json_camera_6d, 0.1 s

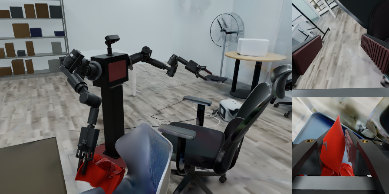R -322 371 1099, -17 97 -17, -88 -7 48, 21. L 546 -178 1908, 77 55 -32, -64 68 -36, 70. Camera 1393, 0 -94 -34
{"right": {"position": [-0.322, 0.371, 1.099], "rotation": [-0.449, -0.228, -0.864, -0.877, -0.072, 0.475], "gripper": 0.021}, "left": {"position": [0.546, -0.178, 1.908], "rotation": [-0.021, -0.483, -0.875, -0.638, 0.681, -0.360], "gripper": 0.070}}

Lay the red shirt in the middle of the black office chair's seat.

{"right": {"position": [-0.319, 0.369, 1.099], "rotation": [-0.452, -0.229, -0.862, -0.875, -0.071, 0.478], "gripper": 0.000}, "left": {"position": [0.547, -0.180, 1.908], "rotation": [-0.020, -0.480, -0.877, -0.646, 0.676, -0.355], "gripper": 0.070}}
